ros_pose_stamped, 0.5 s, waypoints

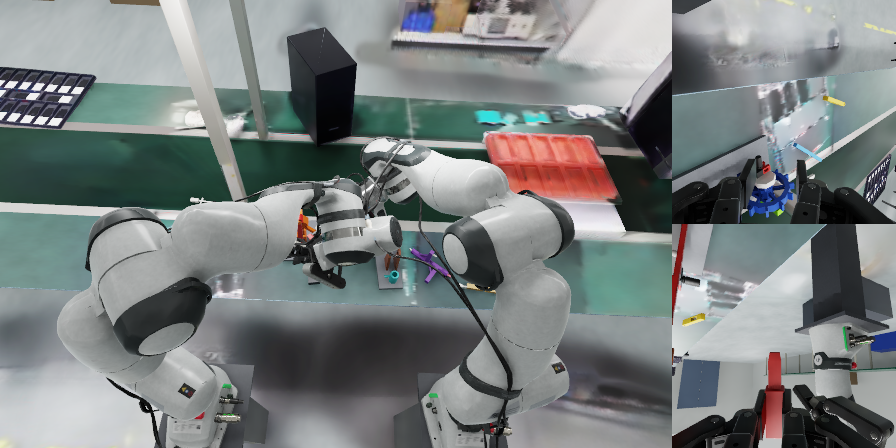R 396 63 255, -53 75 -39, -82 -58 0, 16. L 325 126 264, 12 72 -68, 3 68 73, 38. Camera -132 6 1185, 53 0 -85, 4 -100 2
right_pose: {position: {x: 0.3964, y: 0.0629, z: 0.2554}, orientation: {x: -0.740, y: 0.384, z: 0.491, w: 0.253}}
right_gripper: {position: 0.0162}
left_pose: {position: {x: 0.3245, y: 0.1261, z: 0.2637}, orientation: {x: 0.039, y: 0.916, z: 0.397, w: 0.049}}
left_gripper: {position: 0.0375}

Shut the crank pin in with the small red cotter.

right_pose: {position: {x: 0.3958, y: 0.0626, z: 0.2570}, orientation: {x: -0.739, y: 0.387, z: 0.490, w: 0.253}}
right_gripper: {position: 0.0000}
left_pose: {position: {x: 0.3301, y: 0.1083, z: 0.3186}, orientation: {x: -0.159, y: 0.984, z: 0.082, w: 0.008}}
left_gripper: {position: 0.0382}
